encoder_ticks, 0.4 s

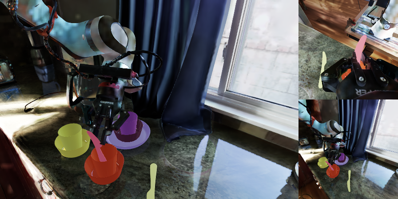R joints -3 13 8 -111 -20 79 -21, 400 -64 158, -66 -37 -66, -50 87 2, 22. Camera 193 -407 481, 68 57 -47, 64 -76 1
2013,2193,2134,780,1821,2949,1807,22

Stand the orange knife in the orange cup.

2014,2223,2132,776,1819,2990,1831,0
